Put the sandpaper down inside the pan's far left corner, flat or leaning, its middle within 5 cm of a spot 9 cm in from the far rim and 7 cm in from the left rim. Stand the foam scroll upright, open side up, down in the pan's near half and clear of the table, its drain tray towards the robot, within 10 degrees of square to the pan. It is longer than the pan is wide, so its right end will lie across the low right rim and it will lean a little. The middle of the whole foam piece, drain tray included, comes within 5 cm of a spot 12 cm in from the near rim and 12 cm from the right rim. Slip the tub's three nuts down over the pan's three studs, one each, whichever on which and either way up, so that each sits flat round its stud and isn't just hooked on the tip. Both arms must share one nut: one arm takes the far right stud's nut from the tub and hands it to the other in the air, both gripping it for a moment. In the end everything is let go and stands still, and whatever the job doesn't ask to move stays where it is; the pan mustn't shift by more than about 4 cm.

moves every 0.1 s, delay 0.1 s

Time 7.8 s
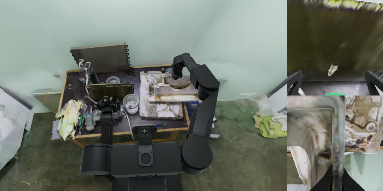C560 R554761432504600500502500600010e580685372 L439764396496536593600500504099e431775279

R496512501
R497503503
R497500503
R498500502
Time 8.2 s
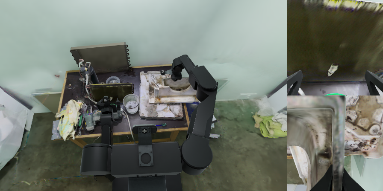C560 R553764432504600500502500600011e579687372 L439764396496536593600500504099e431775279

R498500502
R498500502
R498500502
R498500501
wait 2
